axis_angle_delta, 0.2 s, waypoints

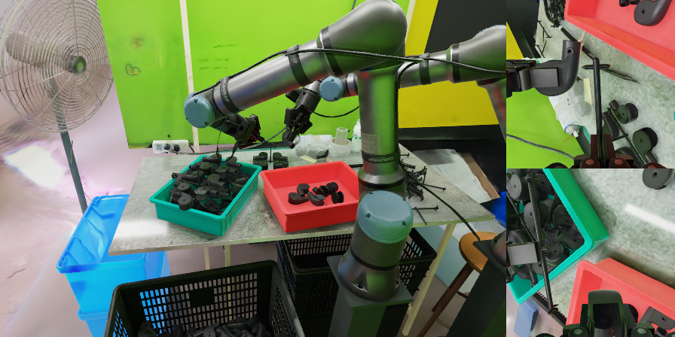R 489 330 198, -31 50 -81, 31 -75 -59, 26. L 491 438 196, 41 -70 -58, -29 50 -82, 5. Camera -499 608 644, 86 -13 -50, -14 -99 1

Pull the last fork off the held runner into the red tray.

right position: -8.2 1.4 -8.3; rotation: 0.11 0.37 -0.92 20.5; gripper: 0.0
left position: 0.0 0.1 0.0; gripper: 0.0
